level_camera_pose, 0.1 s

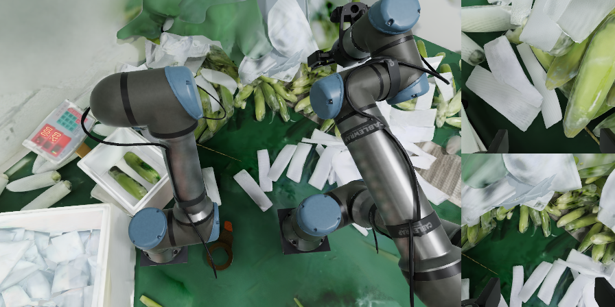R 273 591 593, -5 87 49, 100 0 9, 88. L -262 1033 725, -26 94 21, 89 15 44, 86. Camera 1270, -1 89 46, 100 1 0
R568648398495587549600500509088 L434758431474594521589515544086

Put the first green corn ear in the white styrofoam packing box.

L435760432472594521589517542086
